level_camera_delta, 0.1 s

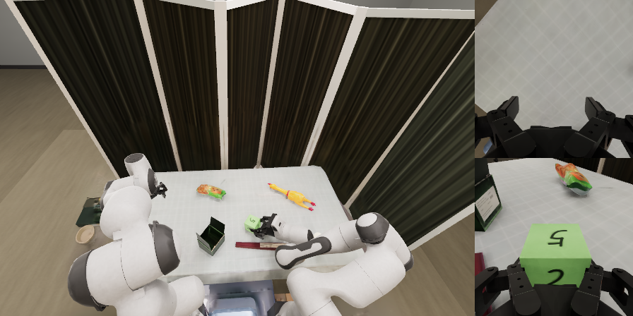R 130 1100 530, -72 53 44, 52 0 85, 58. L -392 908 552, 0 100 0, 66 0 75, 85. Camera 1150, 2 72 70, 100 -3 0

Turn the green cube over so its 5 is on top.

R500503502500500500460 L500500500500500500499
